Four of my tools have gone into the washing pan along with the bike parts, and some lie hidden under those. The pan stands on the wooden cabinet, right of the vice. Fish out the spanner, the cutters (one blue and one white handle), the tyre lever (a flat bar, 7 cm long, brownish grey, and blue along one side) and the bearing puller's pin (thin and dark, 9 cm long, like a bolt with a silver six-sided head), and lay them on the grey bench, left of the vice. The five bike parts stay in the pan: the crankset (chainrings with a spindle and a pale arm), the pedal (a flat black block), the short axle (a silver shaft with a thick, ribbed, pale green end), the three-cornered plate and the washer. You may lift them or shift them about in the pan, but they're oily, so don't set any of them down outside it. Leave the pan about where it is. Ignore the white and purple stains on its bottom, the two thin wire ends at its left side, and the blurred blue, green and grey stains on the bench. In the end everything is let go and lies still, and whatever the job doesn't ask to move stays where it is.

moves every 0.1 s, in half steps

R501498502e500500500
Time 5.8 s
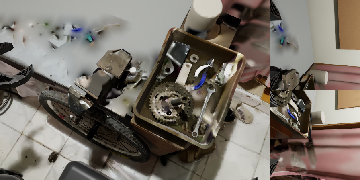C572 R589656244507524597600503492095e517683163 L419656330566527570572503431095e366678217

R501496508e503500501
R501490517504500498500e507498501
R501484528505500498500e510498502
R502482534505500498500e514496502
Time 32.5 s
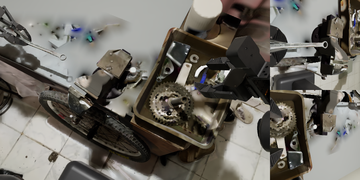C572 R546646306452578539556493582061e573615200 L409672345564571470457501410012e342623283

L466570506
L472572506
L480576504
L484576503
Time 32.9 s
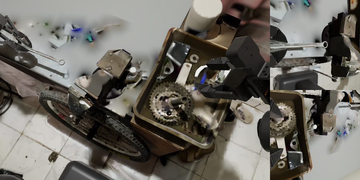C572 R546646306452578539556493582061e573615200 L404685346564571470457500409012e344627284

L489576500
L494570501
L497548499
L497538499
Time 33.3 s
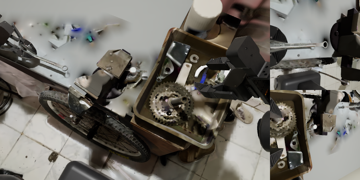C572 R546646306452578539556493582061e573615200 L404697346564571470458500409012e347633285

L496536502
L498538501
L498532501
L497526499
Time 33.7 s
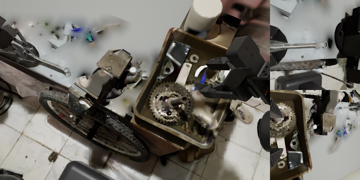C572 R546646306452578539556493582061e573615200 L403703347564570470458500409012e350637286

L497520499
L497518499
L500516500
L500516500
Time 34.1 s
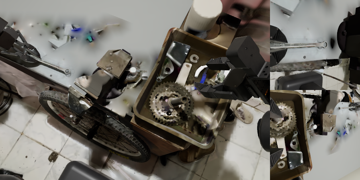C572 R546646306452578539556493582061e573615200 L403706347564571470458500409012e351638287

L498516501
L497514499
L497508499500498500515
L497504499500498500515
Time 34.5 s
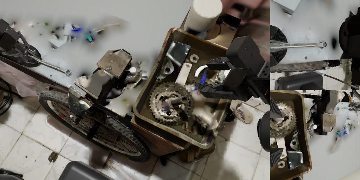C572 R546646306452578539556493582061e573615200 L403708347564570470458500409013e352639287

L497502499500500500513
L498502501501500502506
hold
hold
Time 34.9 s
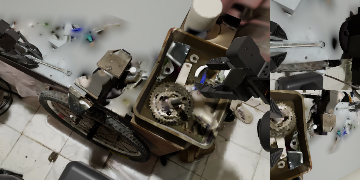C572 R546646306452578539556493582061e573615200 L403708346564571470458500409025e351639287

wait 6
R501500502e500502500
R500502509502502504500e500502500
R497506519504506505500e499504503
R499510527505510507500e498504505
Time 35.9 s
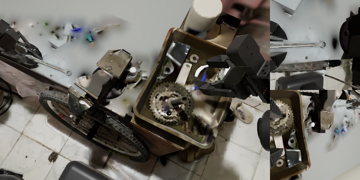C572 R546646309451577542558492581061e573616201 L403708347564571471458500409025e351639287

R495512533506512508500e498506510
R497514538507516510500e496506511
R497518543505518511500e495508513
R501522548505520511500e494508516
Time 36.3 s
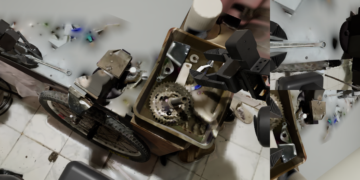C572 R544648318451570552568493573061e573617203 L403708347564571471458500409025e351639287

R503524551506524513500e495510518
R507528551504528514500e494510516
R510532552503530512500e493510518
R516538550500532511500e491512519
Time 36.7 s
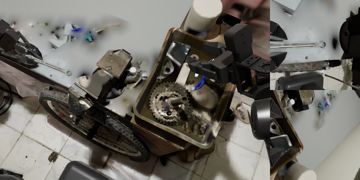C572 R545652328456564563580496559061e571618207 L403708347564571471458500409025e351639287

R519544544499534512500e491512519
R522548540496536511500e491512519
R526554534493538510500e489512520
R527556525491538509500e489512520
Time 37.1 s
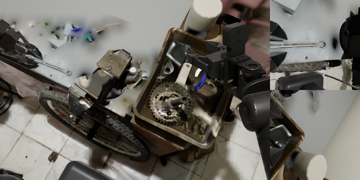C572 R549661337469562572593504536061e570621211 L403708347564571471458500409025e351639287

R531562517487538506500e489514520
R531564510486538504500e489514520
R529568500484536503500e488512518
R529570491481534502500e488512518
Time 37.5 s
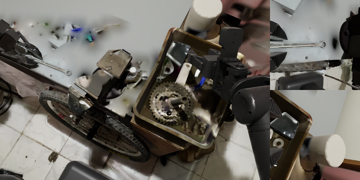C572 R556674339490569571599509506061e567623215 L403708347564571471458500409025e351639287

R527566486480532500500e488512518
R526564480480530500500e489512516
R522560475479528498500e489512516
R519556470479526498500e489510516
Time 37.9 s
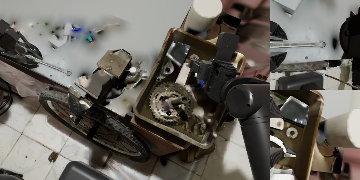C572 R561685335503578563599508485061e565625218 L403708347564571471458500409025e351639287

R514550468479522498500e490510513
R517546469481520497500e490508513
R511538471483516497500e492508512
R508532474486514498500e491508510
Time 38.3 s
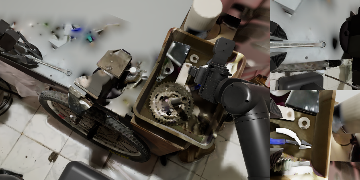C572 R563694329514586550595503469061e563627220 L403708347564571471458500409025e351639287

R505524478487510499500e492506508
R505520482490508498500e494504507
R504512489495504498500e497502503
R502506495e498502501
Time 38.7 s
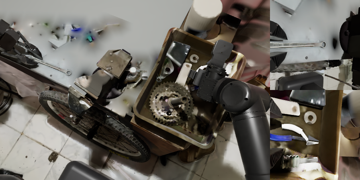C572 R564697326517588544594500465061e563628222 L403708347564571471458500409025e351639287

hold
hold
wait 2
R502508504
R503514507
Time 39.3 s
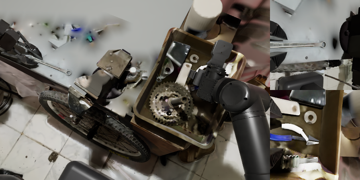C572 R564698326517588544594500465061e562628222 L403708347564571471458500409025e351639287

R501516508
R503516507
R503512507
R504512505
